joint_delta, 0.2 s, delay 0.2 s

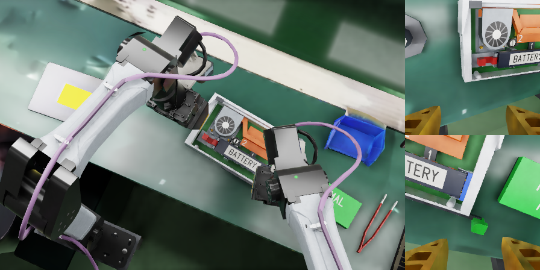R joints 32 85 57 -55 2 19, 231 -90 93, 11 4 -99, 23 -97 -1, 41. L joints -11 93 75 -67 15 -3, 290 131 139, 2 -27 -96, -14 -95 27, 51. Camera 57 -7 1064, 22 9 -97, 39 -92 0

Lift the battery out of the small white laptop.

R498583591501438056499 L478562438595546481499
